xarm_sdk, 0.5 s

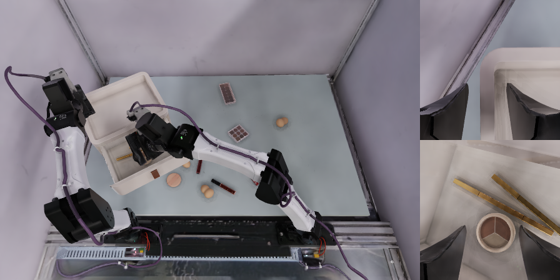R 223 252 208, 35 71 -61, 74 -61 -29, 62. L 355 475 271, 74 43 -51, 50 -86 0, 44. Camera -175 7 949, 51 3 -86, 1 -100 -2
right.set_servo_cartesian([223.0, 252.1, 208.5, -155.0, -47.4, 31.7])
right.set_gripper_position(619)
left.set_servo_cartesian([354.6, 475.4, 271.0, 179.5, -59.3, 30.6])
left.set_gripper_position(443)

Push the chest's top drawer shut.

right.set_servo_cartesian([199.8, 211.4, 272.7, -157.0, -49.9, 31.3])
right.set_gripper_position(617)
left.set_servo_cartesian([354.5, 475.3, 270.8, 179.6, -59.3, 30.6])
left.set_gripper_position(442)
